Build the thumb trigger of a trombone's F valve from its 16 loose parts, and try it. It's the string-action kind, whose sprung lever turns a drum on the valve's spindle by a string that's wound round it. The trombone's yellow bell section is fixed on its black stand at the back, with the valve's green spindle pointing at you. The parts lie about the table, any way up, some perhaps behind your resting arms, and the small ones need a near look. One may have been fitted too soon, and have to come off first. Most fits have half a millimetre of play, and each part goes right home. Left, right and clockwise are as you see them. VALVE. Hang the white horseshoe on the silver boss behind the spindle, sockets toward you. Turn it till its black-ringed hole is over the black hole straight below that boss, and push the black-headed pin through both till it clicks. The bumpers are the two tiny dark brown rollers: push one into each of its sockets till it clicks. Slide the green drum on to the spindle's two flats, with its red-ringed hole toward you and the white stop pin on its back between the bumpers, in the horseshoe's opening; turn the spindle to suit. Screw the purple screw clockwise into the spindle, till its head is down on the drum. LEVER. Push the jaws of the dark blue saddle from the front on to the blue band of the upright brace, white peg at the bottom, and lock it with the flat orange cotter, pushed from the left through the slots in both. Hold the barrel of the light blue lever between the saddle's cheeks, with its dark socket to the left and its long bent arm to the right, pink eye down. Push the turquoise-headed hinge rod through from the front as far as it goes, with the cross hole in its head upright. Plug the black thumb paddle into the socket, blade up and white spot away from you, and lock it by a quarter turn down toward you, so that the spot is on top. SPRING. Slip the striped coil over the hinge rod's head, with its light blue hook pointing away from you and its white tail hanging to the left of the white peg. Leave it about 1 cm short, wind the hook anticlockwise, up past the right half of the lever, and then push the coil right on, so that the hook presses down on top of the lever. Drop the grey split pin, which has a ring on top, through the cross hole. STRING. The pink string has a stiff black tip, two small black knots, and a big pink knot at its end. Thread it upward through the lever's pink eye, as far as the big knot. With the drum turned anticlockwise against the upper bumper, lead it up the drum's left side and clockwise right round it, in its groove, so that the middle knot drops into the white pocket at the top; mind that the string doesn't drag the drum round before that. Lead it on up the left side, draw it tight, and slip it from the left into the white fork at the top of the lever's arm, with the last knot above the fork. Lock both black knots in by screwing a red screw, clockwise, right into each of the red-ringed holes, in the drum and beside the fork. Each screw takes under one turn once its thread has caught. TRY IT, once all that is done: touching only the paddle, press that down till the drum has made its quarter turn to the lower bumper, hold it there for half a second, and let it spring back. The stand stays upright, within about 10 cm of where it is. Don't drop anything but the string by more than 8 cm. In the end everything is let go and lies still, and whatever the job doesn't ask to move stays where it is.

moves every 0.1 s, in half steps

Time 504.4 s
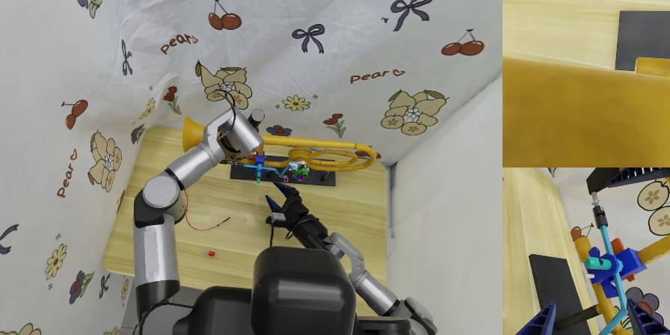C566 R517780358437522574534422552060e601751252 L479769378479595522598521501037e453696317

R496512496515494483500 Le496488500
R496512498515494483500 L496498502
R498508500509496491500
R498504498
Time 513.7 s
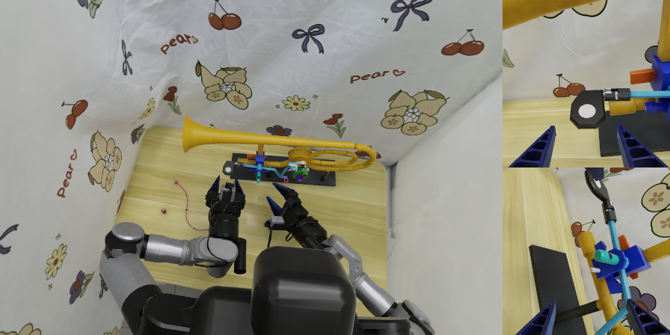C566 R518782358439523576532419550060e600752250 L483771365503522597599515494053e422729295

R524512502479516517500e497504486
R530514502475520522500e497504484
R536518502470526526500e497504480
R540522497468528528500e495506478
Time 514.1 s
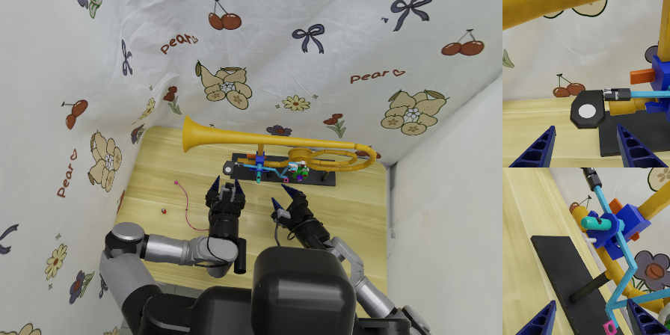C566 R525786358447528580553438557060e599753247 L483771365503522597599515494053e422729295

R544526493466530532500e494506474
R549530489462534536500e494504472
R551532483460536539500e494504470
R551534477458538541500e494504468
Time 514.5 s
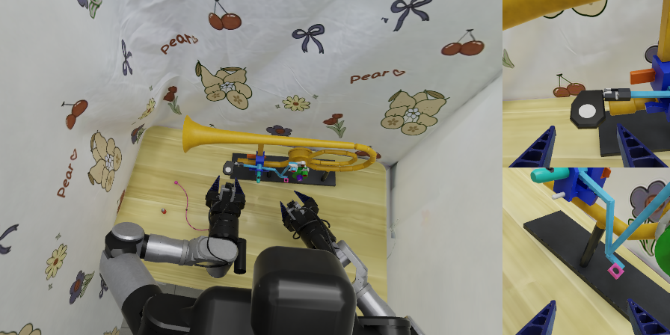C566 R535793355459539582581474553060e598754241 L483771365503522597599515494053e422729295

R552536471457542543500e492504468
R552536465457546543500e492504466
R551538455457546543500e492502464
R549538447457548543500e492502462
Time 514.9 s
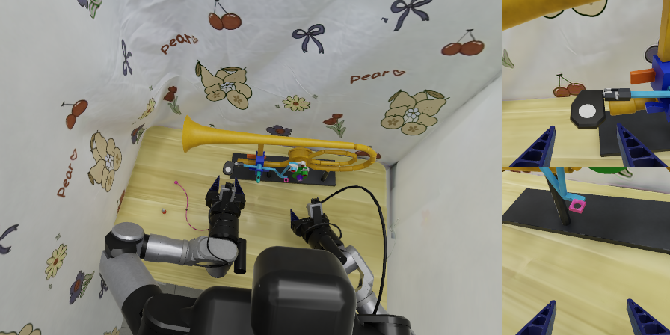C566 R546801346471554579596518523060e596754234 L483771365503522597599515494053e422729295

R548538443457552543500e490500463
R542536435457552543500e490500463
R540534429456552541500e490498463
R537530425456554539500e488498463
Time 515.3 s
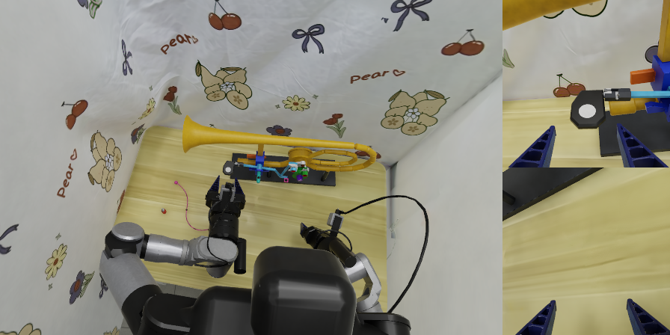C566 R555809332480571567584548474060e594754226 L483771365503522597599515494053e422729295

R533526422458554537500e488496463
R529522418460554535500e489494461
R525518416460552533500e490492463
R521512417460552531500e488492465
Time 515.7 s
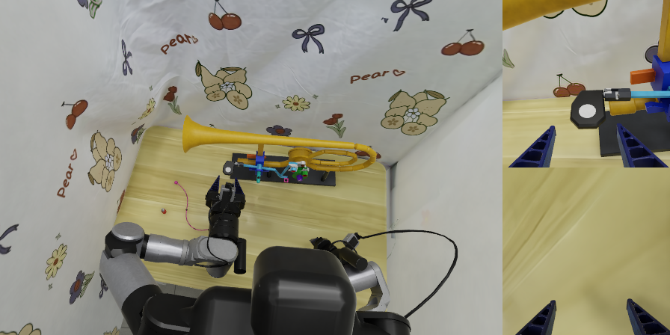C566 R560814314483585550551551430060e592753218 L483771365503522597599515494053e422729295

R519508417462552526500e488492465
R515506417465550524500e488490465
R513502419465546522500e490490467
R511498423467544518500e490490473
